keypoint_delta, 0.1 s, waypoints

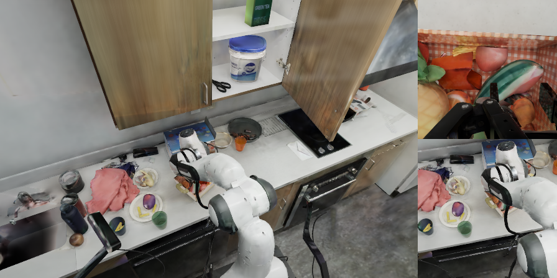R -66 1105 815, 10 100 0, -65 6 -76, 46. Camera 1251, 0 70 71, 100 0 0

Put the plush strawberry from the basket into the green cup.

R517498495502497504510501510
